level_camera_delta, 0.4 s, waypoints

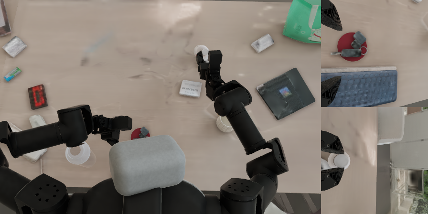R 203 1116 671, -3 44 90, 100 0 3, 28. L -126 1202 298, 50 87 -1, -2 0 -100, 92. Camera 1274, 0 94 34, 100 0 0

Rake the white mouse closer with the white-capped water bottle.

R506499494500500500472 L500500500500500500500
